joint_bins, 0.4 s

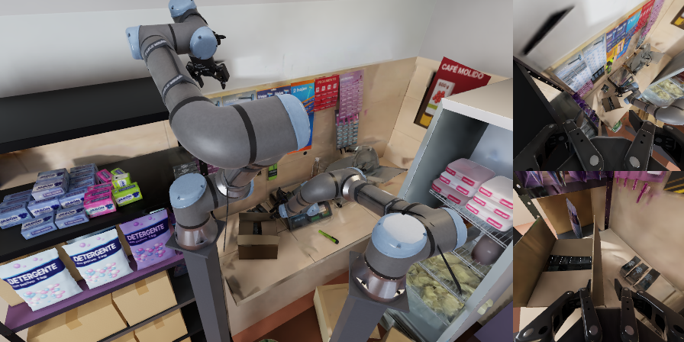R joints -55 -198 -39 -18 130 -66, 609 167 -464, -20 64 -74, 96 28 -1, 50. L joints -44 -53 -111 -86 71 41, 369 364 406, 46 -1 -89, 1 -100 2, 88. Camera -538 -82 748, 77 23 -60, 29 -96 0

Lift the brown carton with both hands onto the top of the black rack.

127 126 133 123 130 125 116 128 128 128 128 128 128 255
